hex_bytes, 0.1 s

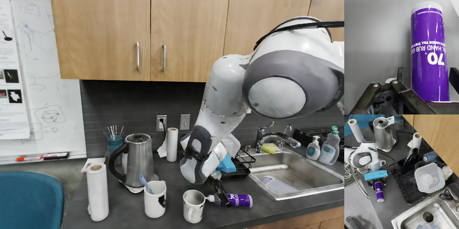R 260 529 604, 56 83 -6, -6 -3 -100, 68. Camera 549, 1 25 97, 100 -4 0

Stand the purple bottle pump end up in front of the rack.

8037FD80280B7FE8053C1
